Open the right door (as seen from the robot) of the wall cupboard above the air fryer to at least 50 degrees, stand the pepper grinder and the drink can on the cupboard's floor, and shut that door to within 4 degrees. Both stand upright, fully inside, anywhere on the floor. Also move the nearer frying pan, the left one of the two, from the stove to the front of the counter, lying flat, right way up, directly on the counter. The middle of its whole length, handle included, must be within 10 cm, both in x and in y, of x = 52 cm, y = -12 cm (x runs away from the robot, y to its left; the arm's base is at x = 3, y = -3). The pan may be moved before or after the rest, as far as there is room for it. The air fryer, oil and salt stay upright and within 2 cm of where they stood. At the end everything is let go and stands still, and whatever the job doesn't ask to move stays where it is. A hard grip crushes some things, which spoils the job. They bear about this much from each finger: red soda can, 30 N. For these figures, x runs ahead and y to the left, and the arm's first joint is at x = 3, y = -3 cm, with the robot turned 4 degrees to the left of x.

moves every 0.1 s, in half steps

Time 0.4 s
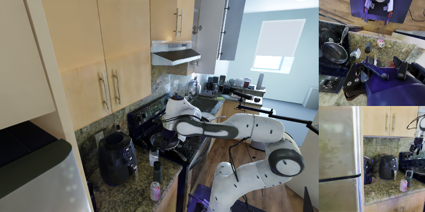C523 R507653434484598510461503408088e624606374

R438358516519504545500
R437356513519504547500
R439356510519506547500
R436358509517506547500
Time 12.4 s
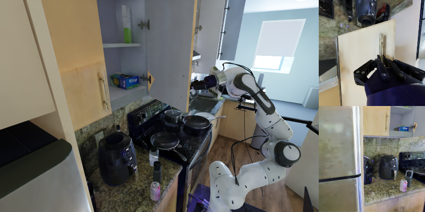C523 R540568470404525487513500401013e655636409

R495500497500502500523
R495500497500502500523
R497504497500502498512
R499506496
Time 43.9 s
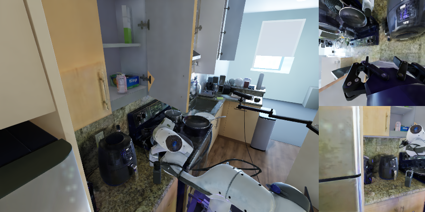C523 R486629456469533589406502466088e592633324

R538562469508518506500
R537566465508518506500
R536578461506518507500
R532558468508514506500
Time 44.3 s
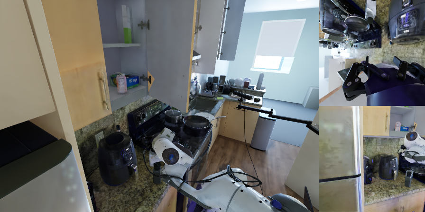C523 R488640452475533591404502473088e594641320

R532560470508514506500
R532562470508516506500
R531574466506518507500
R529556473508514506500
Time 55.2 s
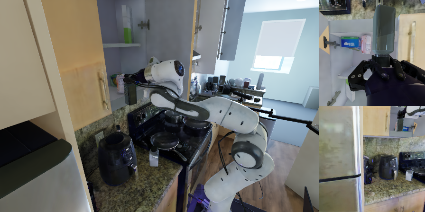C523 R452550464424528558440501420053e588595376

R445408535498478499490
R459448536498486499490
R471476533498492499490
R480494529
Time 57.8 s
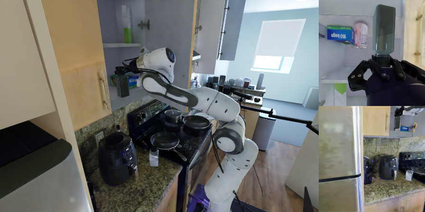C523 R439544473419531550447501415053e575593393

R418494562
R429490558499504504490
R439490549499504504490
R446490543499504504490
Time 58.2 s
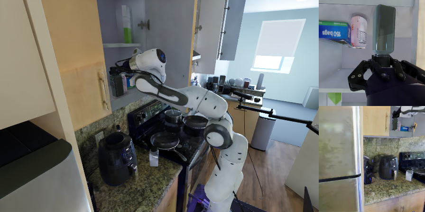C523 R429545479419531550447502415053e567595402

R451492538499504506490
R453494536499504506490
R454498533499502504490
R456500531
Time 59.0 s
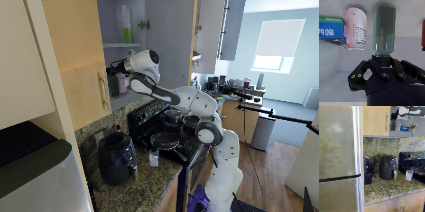C523 R422547485419532550448501415053e560598410

R486508509501504506490
R487512507501504506490
R487512507501504506490
R490510509501504506490
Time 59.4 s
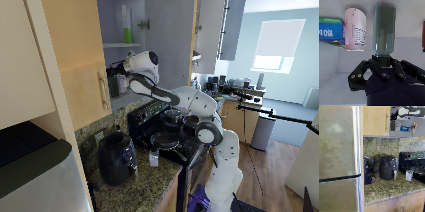C523 R421548485419531550448501415053e560598410

R494506508501504506490
R496502507501504506490
R497500507499506506490
R497500507499506506490
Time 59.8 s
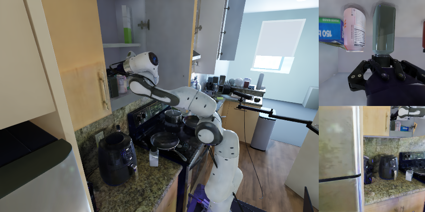C523 R420549485419531550448501415053e560598410

R497502507501504504490
R499502504
hold
hold
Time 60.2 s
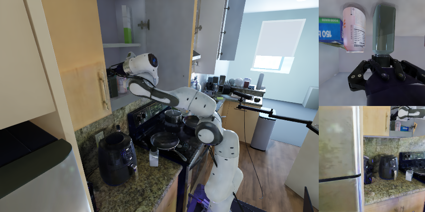C523 R420549486419529551447500415053e560598410

hold
hold
hold
R502500500500500498524
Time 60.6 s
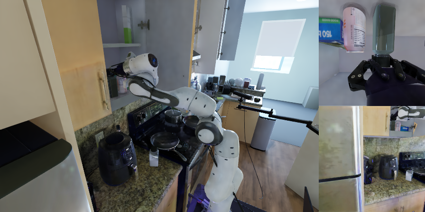C523 R420549486419529551446500416053e560598410

R502500500500500498524
R502500500500500498524
R502500500500500498516
hold
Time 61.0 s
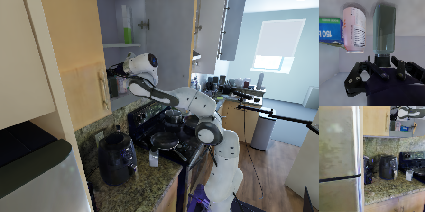C523 R420549486419529551446500416077e560598410

hold
hold
hold
hold
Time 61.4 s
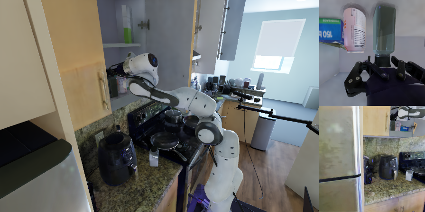C523 R420549486419530551446500416077e560598410

hold
hold
hold
R514500491
R530498479
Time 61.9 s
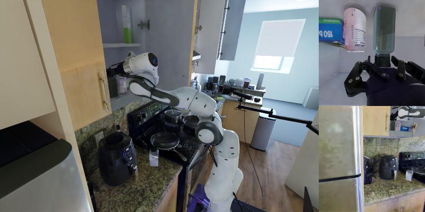C523 R421548486420530552446500416077e560598410

R546498469
R558502460
R567504454
R572508455
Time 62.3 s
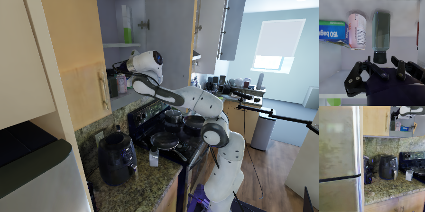C523 R427546480420530551446500416077e566595404

R556510468
R556512477
R549510482
R546508485
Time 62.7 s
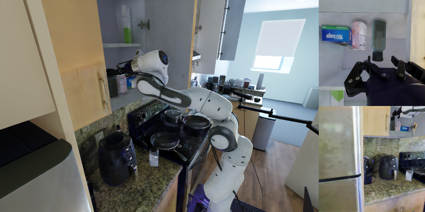C523 R433546476420531551446501416077e571594396

R542506488
R537504489
R533504490
R529502491
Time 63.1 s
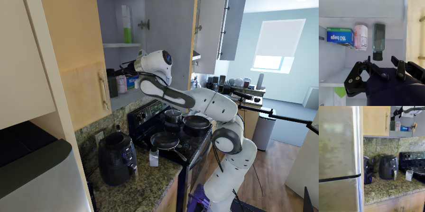C523 R438547473421532552446501416077e575593392

R527502492501498506500
R527500492501498506500
R525500492499498506500
R521502495
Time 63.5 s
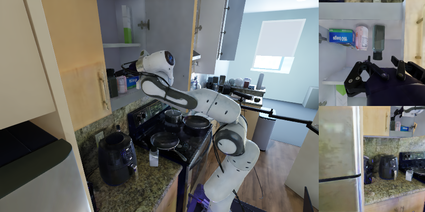C523 R441547472421531553445501416077e577593389

R516502498
R511502502
R509500502501496504500
R507500503501496506500
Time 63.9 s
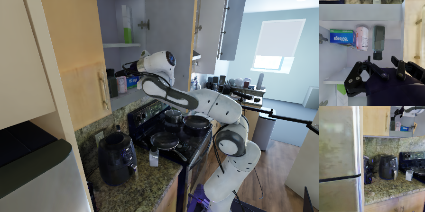C523 R442547472420531552445501416077e578593388

R506500501
R503502497
R501502494
R499500494
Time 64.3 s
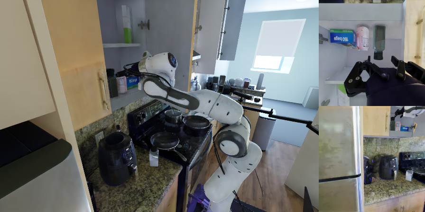C523 R442547472420529552446500416077e579593387

R499498496
hold
hold
hold
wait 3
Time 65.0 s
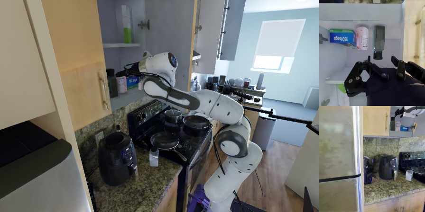C523 R443547472419529552446500416077e579593387

R516508490500500498460
R536516479498500499460
R560526466497500497460
R580534455497502497460
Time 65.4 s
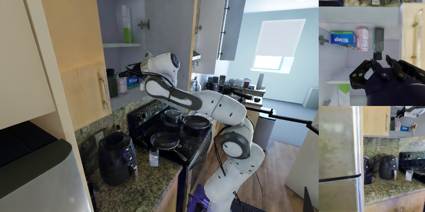C523 R446548470419529550447499415038e582594384

R593540448499502494460
R598544442499502494466
R598548442498502492483
R598552442496502493500
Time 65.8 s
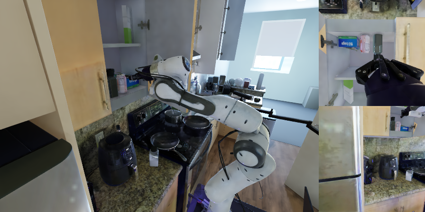C523 R458552463419530551447500415001e592596374

R575546454496502493500
R574546454497502495500
R573546452497500495500
R578548449498500492500
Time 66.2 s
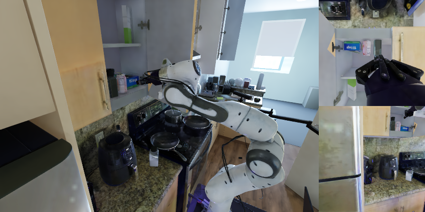C523 R469557458420532551446499416001e601600366

R565540454498500492500
R571538453499498494500
R575540452499498494500
R581544450499498494500
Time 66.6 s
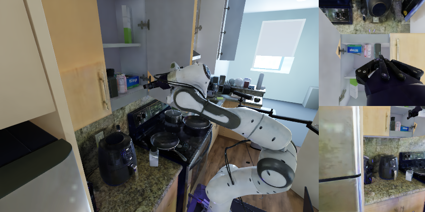C523 R479561453421534551446499416001e610605360

R568538456499498494500
R572538455499498494500
R574538456499496494500
R582542456499496494500e569558472
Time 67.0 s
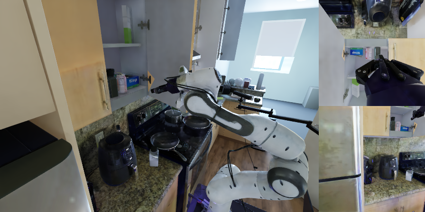C523 R490566448421535549447499415001e618611355

R567534462499496496500
R571536461501496496500
R575538462501496496500
R586542464503496493500
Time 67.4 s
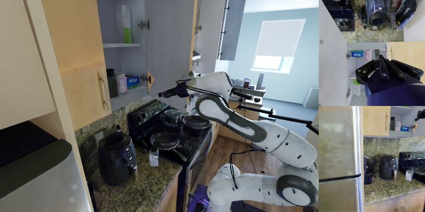C523 R500570444419536547449498414001e626618353

R573534469503496495500
R577534470503496495500
R579536469503496495500
R587540469503494495500
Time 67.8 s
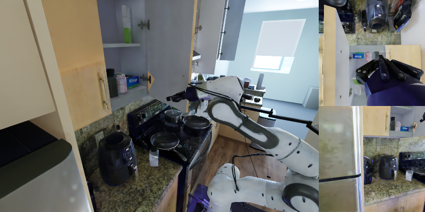C523 R511575441418537544452498412001e634627350

R574534475503496495500
R578534474503496495500
R580536475503496495500
R589538477505496495500
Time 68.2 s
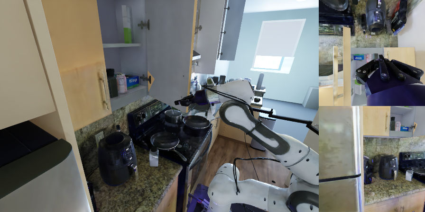C523 R521580438416537540456497410001e640636349

R576530482505498497500
R581532485505496497500
R586536490507496494500
R595540494507496494500
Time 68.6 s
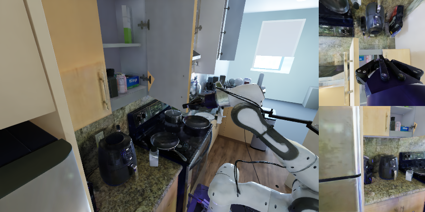C523 R532584437414537536460497408001e645645348

R579532496505498495500
R580530508505496497500
R579530523505496497500
R585530538505494497500e519538510
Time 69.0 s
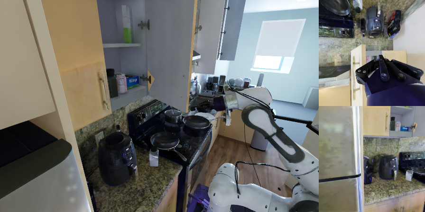C523 R543588439412536532465497406001e649652349

R569524531505496497500e511526504
R563520543505494497500
R562516553505496495500
R565516567505494495500e509486522
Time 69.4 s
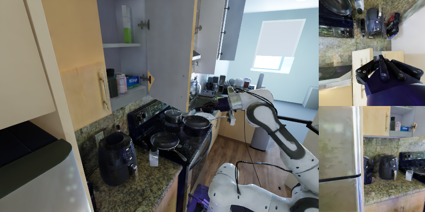C523 R551592446410534527471497404001e651655351

R554508557505496495500e504480518
R548504567505496495500
R541500579504496493500
R537500588504496491500
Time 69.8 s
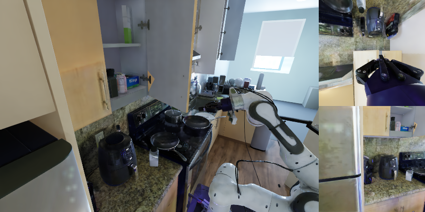C523 R557595453407530522476498403001e653655354

R507498593502498489500e500424551
R478496591501498487500e494412555
R447492582501504487500
R427488574503508487500
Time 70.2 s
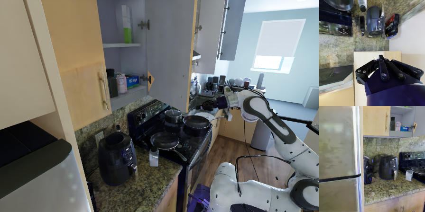C523 R554597464406530517482498402001e655648363

R418484552504510489500
R413482531504510491500
R417480497503512493500
R422482473503512493500
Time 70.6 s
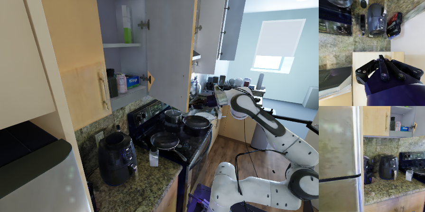C523 R541597467407532517482499402001e654640368

R429486459501514496500
R431486452501516496500
R425490450500518498500
R420490449500518498500
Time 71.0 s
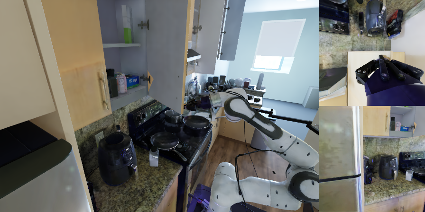C523 R531596461407532519480500402000e652639366

R421492453500520498500
R419492459500520498500
R416492464500520498500
R411492469500518498500
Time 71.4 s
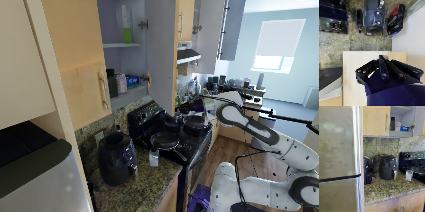C523 R518596452408531524474500403000e649637362

R428492484500516498500
R423490487500516498500
R418488490500516498500
R405486487500516498500
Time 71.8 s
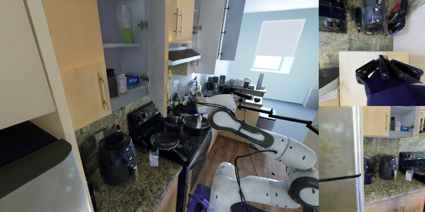C523 R509596448409530528471500404000e647633362

R418486490500514498500
R412486492500514498500
R406486495500514498500
R396484493500516500500
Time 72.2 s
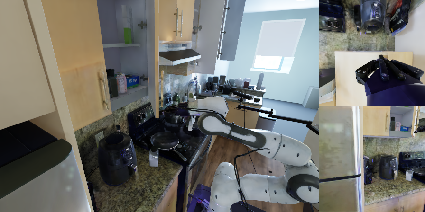C523 R497597446410529532466500406000e641626362

R411484496500514498500
R403484500500512498500
R399480505500512498500
R388476505500512500500
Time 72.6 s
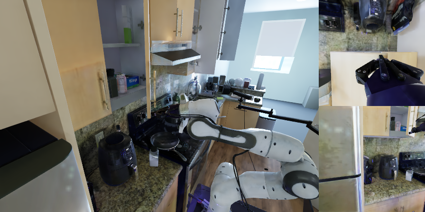C523 R486598444412529536462501408000e634619362

R403476506500512500500
R396476510498512500500
R390476513498512500500
R382476513499512502500
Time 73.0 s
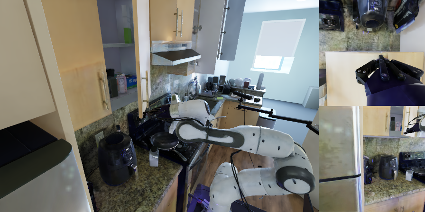C523 R475598445413529541458501409000e625611362

R396478512499508502500
R391478517499508502500
R388478520499508502500
R378478524499508502500
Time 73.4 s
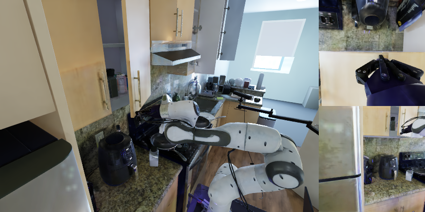C523 R464597447415528544454501411000e613605363

R396480520499508502500
R391480525499508502500
R389480528499508502500
R392480529500506502500
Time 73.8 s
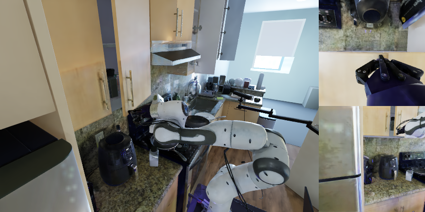C523 R453597450417528548450501413000e601601364

R411480523
R417480521500504502500
R424480520
R430482516
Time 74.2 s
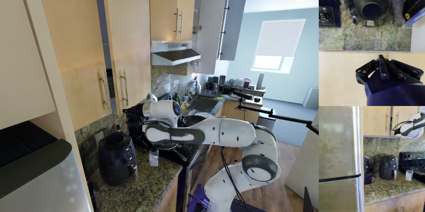C523 R445597454418528550448501414000e593598365

R434482515499502504500
R440484514
R443484511
R445484511500500502500
